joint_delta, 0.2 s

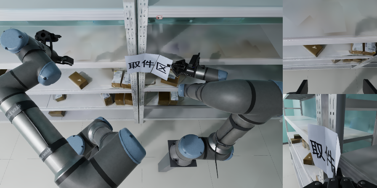R joints -93 -101 -135 29 151 -25, 468 -222 410, 48 85 -21, 87 -49 2, 3. L joints -45 -53 -110 -86 71 42, 372 354 535, 47 0 -88, -3 -100 -1, 88. Camera -166 -34 1143, 50 -2 -86, -2 -100 1

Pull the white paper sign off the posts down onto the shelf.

R496503497498503497497
